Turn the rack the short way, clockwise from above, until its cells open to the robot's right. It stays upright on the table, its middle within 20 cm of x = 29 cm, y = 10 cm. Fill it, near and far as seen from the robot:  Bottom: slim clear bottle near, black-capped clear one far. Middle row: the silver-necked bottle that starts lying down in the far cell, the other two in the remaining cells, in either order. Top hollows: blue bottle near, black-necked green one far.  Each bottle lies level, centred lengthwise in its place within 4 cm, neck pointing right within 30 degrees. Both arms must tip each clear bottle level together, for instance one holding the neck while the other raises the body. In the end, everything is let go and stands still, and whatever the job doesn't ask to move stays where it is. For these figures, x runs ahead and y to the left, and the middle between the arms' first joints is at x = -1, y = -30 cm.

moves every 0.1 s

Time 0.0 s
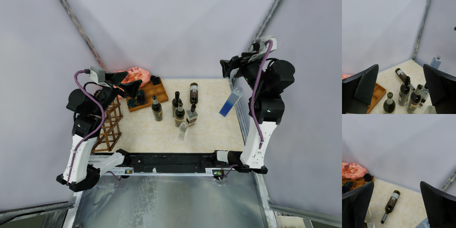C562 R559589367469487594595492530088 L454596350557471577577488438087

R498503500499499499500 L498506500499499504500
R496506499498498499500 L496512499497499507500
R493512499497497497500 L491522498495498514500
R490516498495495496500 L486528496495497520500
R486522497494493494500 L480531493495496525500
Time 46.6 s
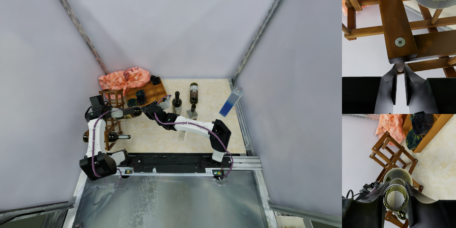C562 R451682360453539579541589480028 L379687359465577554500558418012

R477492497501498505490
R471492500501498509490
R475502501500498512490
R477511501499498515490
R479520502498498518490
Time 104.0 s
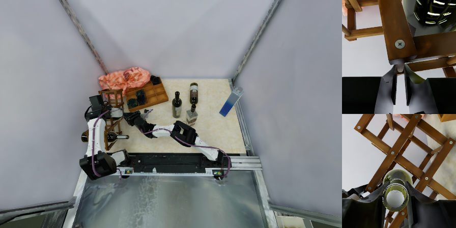C562 R410705362435510575495598482028 L378687360465577554500557418012

R496513500
R497511500500499499540
R498507499500499499540
R499506499499499499540
R501528498497499490523
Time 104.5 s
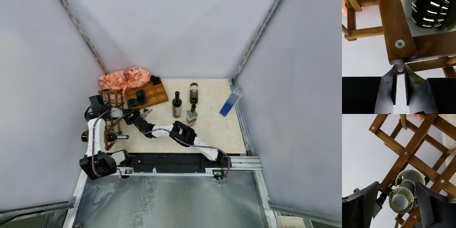C562 R410698364436499577481597485071 L378687360465577554500557418012

R500500500500500500519
R500500500500500500513
R498501498
R498513497499499494500
R497518497499499492500
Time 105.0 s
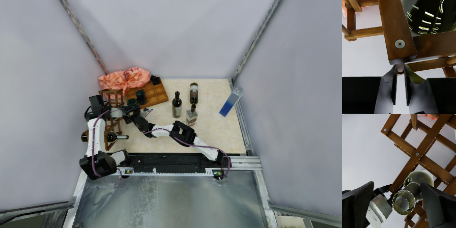C562 R410694365438493578472595486087 L378687360466577554500557418012

R497518497499499492500
R497518497499499492500
R497517497499499492500
R497518498499499492500
R497517498499499492500
R498517498499499492500
R498517498499499492500
R498516498499499493500
R498516498499499493500
R498516498499499493500
R498515498499499493500
R498514498499499494500
R498512497499498495500
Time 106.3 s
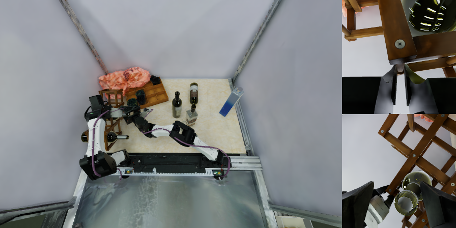C562 R410696365438496579476596486087 L378687360466577554500557418012

R498509497499498496500
R498506497
R499501497
R499499497
R500498497
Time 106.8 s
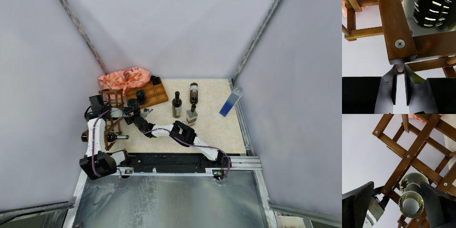C562 R410698365438499578480597485087 L378687360466577554500557418012

R500498497
R500498497
R500499498
R500498498
R500496499
R500494500
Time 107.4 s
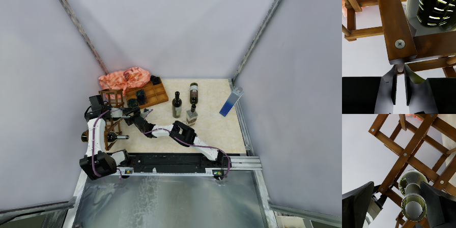C562 R410699364436500577481597484087 L378687360466577554500557418012

R501493501501501503500
R501493501501501503500
R502498500501501502500
R504503499501501501500
R505509498501501500500
R506515498501502499500
R510515499
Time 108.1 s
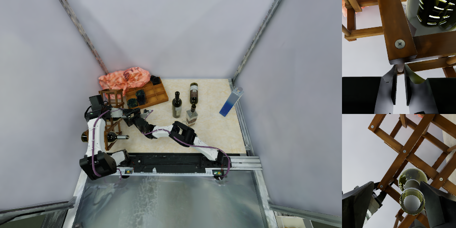C562 R410700362435498576480597485087 L378687360465577554499557418012

R514514500501503499500
R525513498501503499500
R536507498501504499500
R544505498501505496500
R545502498501505495500
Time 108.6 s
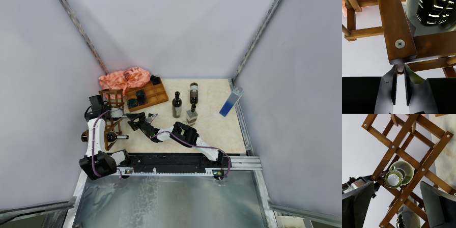C562 R419707356433501574483597484087 L378687360465577554499557418012

R541502501501505491500 L500500500500500500538
R537508503501505486500 L500501500500500500538
R532509507502505480500 L501502497498500499534
R530510510503504476500 L499491503502500501500
R531507513504504471500 L501483497
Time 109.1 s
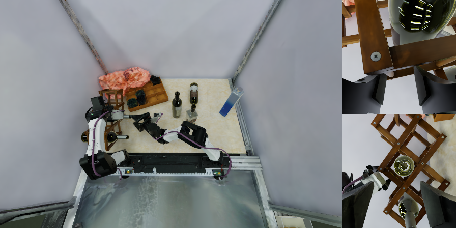C562 R429701351432505573494599488087 L379692357467581548501552414050

R533507514504503468500 L505477492501500501500
R537505515505503466500 L509467487
R540505519505504465500 L513456484504500500500
R543509521505503464500 L517449488508501498500
R543513521505503462500 L518444496514501496500
